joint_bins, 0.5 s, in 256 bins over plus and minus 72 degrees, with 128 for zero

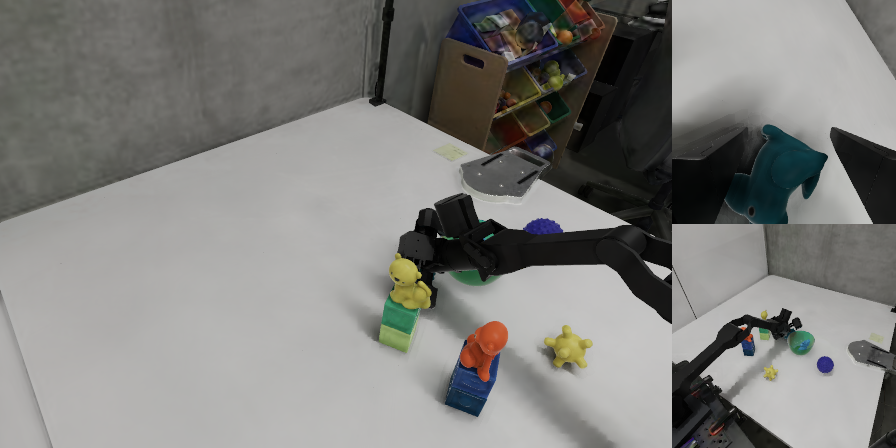R joints -5 170 129 0 -7 -49, 684 -35 39, 76 6 -65, 50 -69 52, 76. Camera 299 490 675, 57 -51 -65, -65 -76 2

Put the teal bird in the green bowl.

128 128 129 127 128 127 176
